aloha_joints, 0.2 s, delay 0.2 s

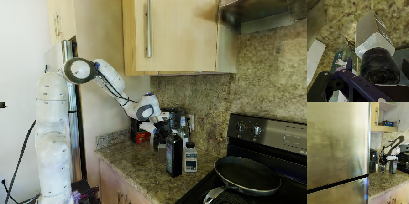R joints 2 6 -3 -131 0 156 -1, 609 -15 137, 32 -1 -95, 3 100 -1, 79. Camera -38 -734 546, 61 78 -14, 78 -62 -1
[0.030, 0.098, -0.057, -2.285, -0.005, 2.725, -0.017, 0.91]

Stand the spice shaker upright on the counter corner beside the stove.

[0.028, 0.104, -0.056, -2.276, 0.007, 2.716, -0.021, 0.22]
